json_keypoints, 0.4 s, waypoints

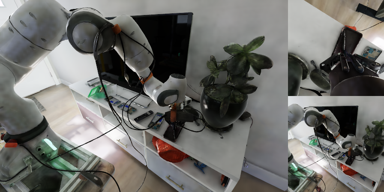R 474 -436 21, 0 1 -100, -30 95 1, 10. Camera -95 -589 631, 72 44 -54, 48 -87 -8
{"arm": {"points": [474.0, -437.4, 141.1, 478.5, -450.5, 20.9, 469.4, -421.9, 21.2]}}

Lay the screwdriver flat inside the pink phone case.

{"arm": {"points": [472.6, -437.2, 139.8, 475.4, -447.1, 19.9, 469.2, -427.6, 19.8]}}
